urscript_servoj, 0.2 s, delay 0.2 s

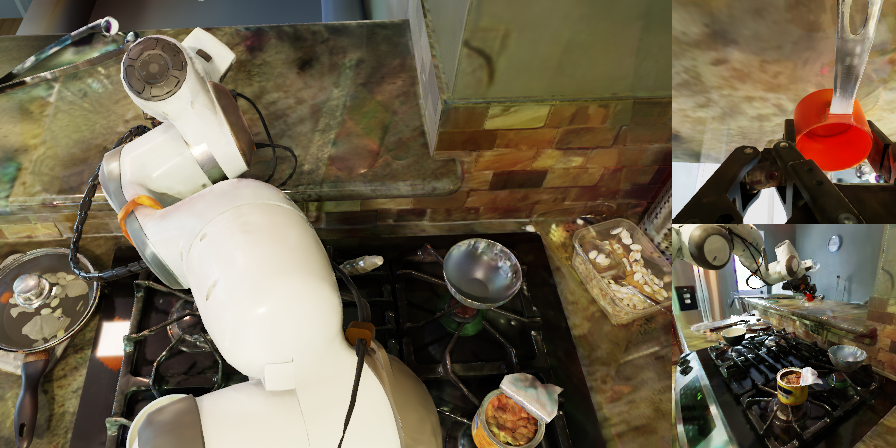R joints 0 40 19 -72 -30 151 22, 870 205 242, 65 9 -75, -15 99 -1, 51. Camera 150 -3 873, 61 -1 -79, -3 -100 -1
servoj([-0.0006, 0.7045, 0.3363, -1.2507, -0.5206, 2.6331, 0.3834])
rq_move(107)

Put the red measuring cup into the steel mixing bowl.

servoj([-0.0183, 0.6792, 0.3576, -1.2766, -0.5032, 2.6046, 0.3690])
rq_move(223)
